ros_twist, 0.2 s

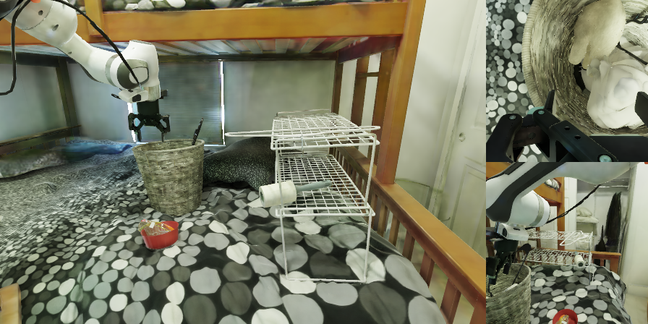R 567 475 282, 9 27 -96, 84 -54 -7, 81. Camera 218 -503 505, 60 74 -30, 78 -63 0

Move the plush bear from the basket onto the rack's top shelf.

twist: {linear: {x: 0.037, y: 0.023, z: -0.030}, angular: {x: 0.13, y: 0.03, z: -0.27}}
gripper: {position: 0.081}
